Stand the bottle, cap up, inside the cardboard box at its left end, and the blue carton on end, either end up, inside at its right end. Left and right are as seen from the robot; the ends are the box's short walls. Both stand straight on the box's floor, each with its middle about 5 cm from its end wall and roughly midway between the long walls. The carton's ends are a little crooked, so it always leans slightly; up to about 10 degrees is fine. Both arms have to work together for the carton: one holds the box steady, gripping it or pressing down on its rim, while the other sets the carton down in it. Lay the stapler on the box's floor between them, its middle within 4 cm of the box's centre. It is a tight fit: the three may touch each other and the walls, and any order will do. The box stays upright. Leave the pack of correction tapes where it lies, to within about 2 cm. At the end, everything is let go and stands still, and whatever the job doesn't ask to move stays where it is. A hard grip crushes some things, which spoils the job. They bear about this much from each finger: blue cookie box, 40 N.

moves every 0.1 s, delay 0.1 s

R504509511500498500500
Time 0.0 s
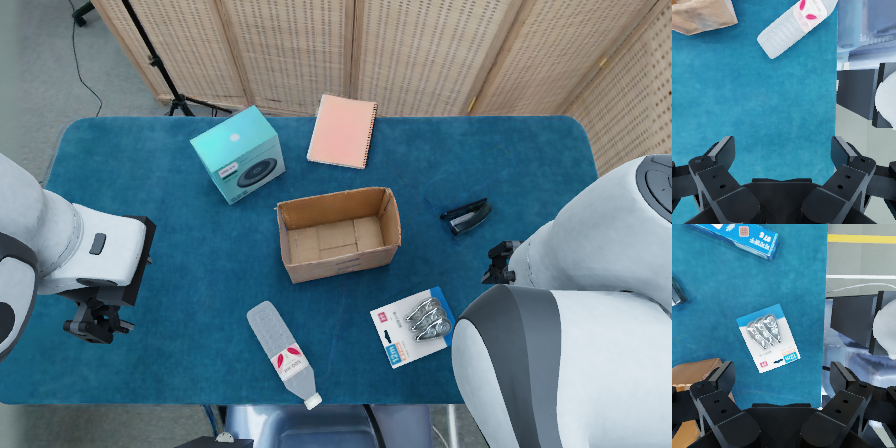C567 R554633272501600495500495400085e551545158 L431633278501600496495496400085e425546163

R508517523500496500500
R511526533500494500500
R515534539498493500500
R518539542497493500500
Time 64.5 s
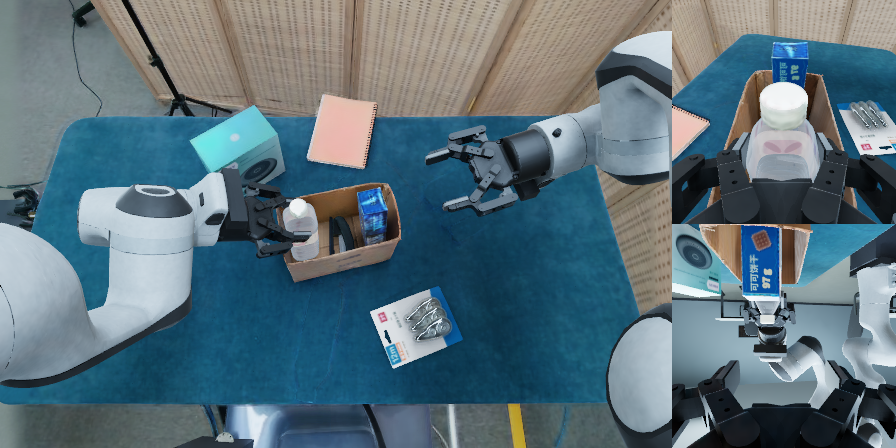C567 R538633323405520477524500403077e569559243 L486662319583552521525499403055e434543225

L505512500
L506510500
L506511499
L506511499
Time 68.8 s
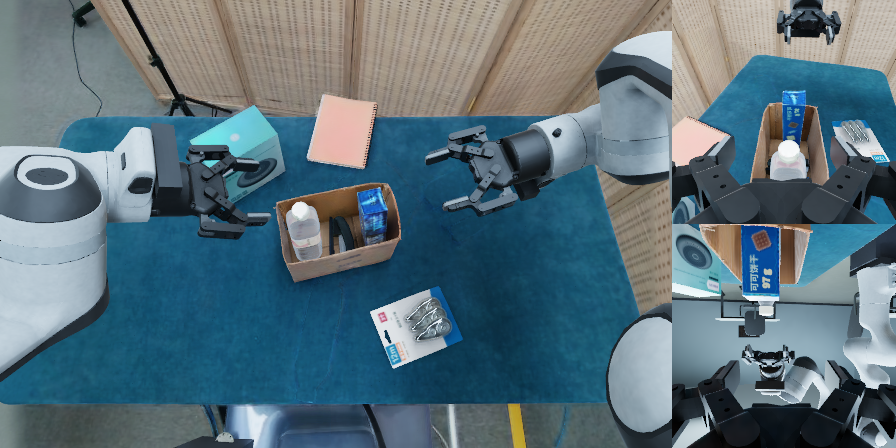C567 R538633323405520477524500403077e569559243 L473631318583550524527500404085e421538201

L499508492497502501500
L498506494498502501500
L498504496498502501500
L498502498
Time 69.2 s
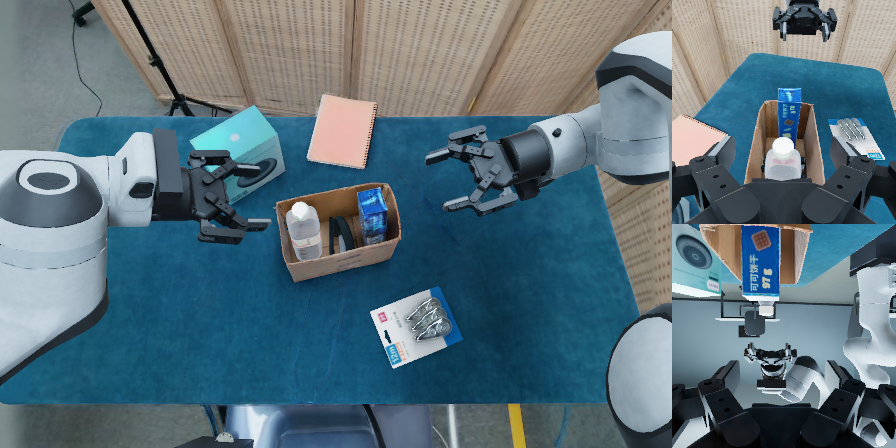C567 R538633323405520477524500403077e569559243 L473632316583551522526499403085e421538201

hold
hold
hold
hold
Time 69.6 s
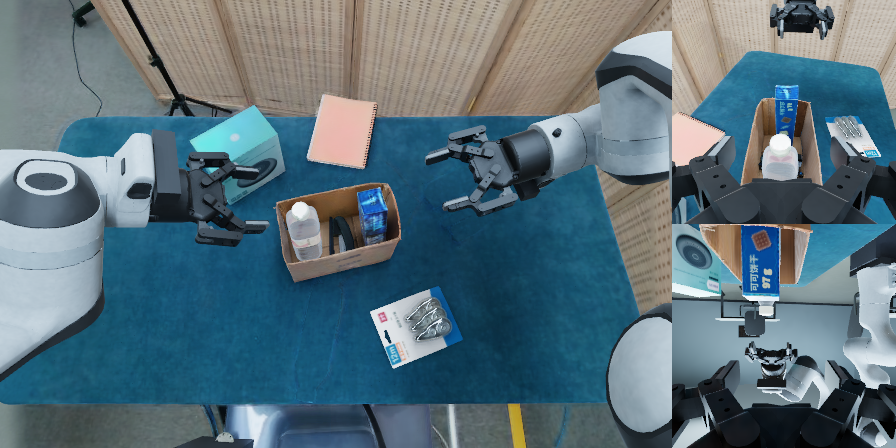C567 R538633323405520477524500403077e569559243 L473632315583552521525498403085e421538201

hold
hold
hold
hold
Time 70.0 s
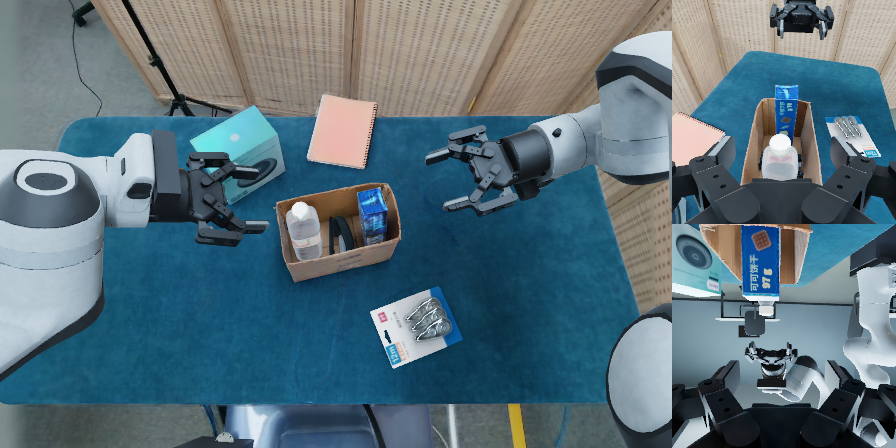C567 R538633323405520477524500403077e569559243 L473632315583552521525498403085e421538201

hold
hold
hold
hold
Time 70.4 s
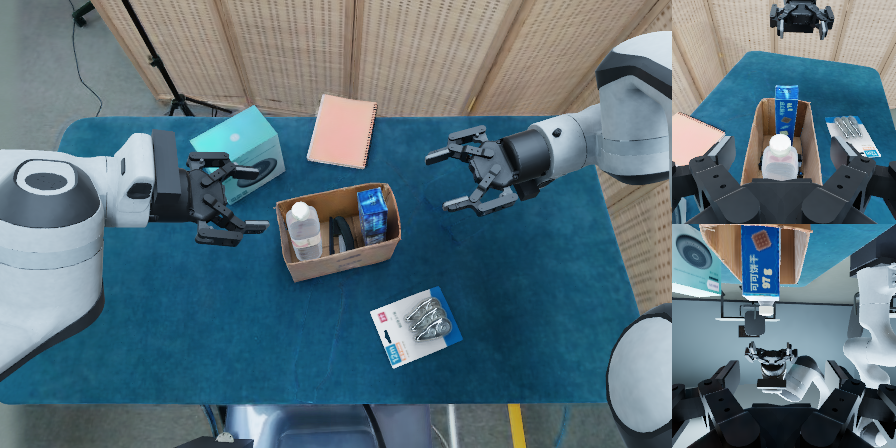C567 R538633323405520477524500403077e569559243 L473632315583552521525498403085e421538201

hold
hold
hold
hold
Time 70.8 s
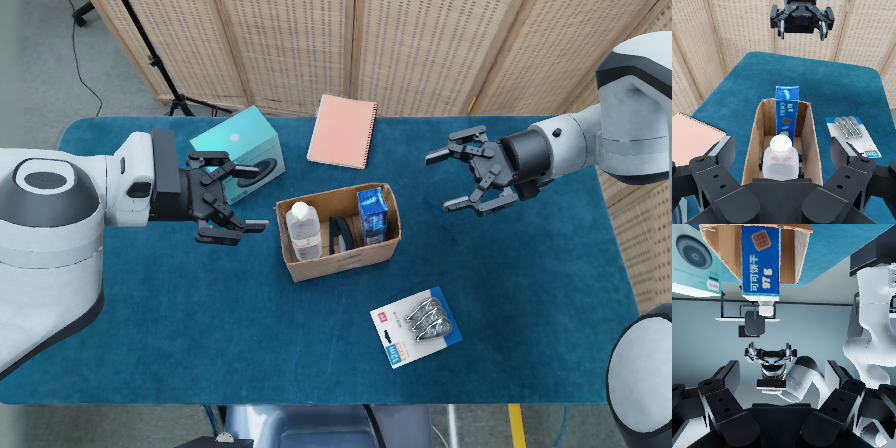C567 R538633323405520477524500403077e569559243 L473632316583552521525498403085e421538201

done
